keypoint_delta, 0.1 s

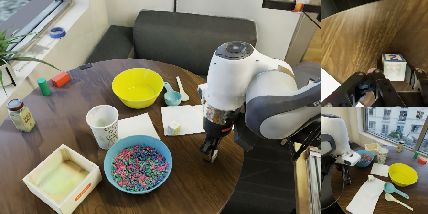R 143 630 446, 0 100 -1, -55 -1 -84, 36. Camera 651, 0 71 71, 100 0 0

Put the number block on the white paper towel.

R500487501503501506495501493
